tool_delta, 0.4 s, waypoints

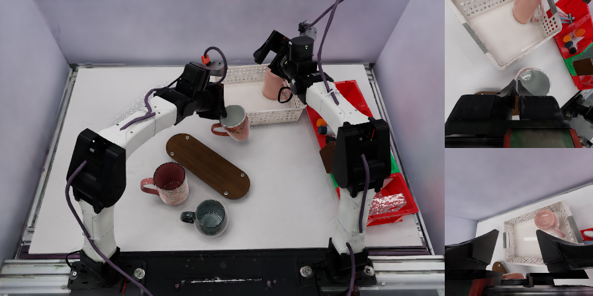R 146 737 758, -23 37 90, 83 56 -2, 90. L 1 798 604, 53 65 54, 84 -33 -43, 7. Camera 946, 0 86 52, 100 0 0

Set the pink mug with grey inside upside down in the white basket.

R502461473535506539500 L550504458481523465493
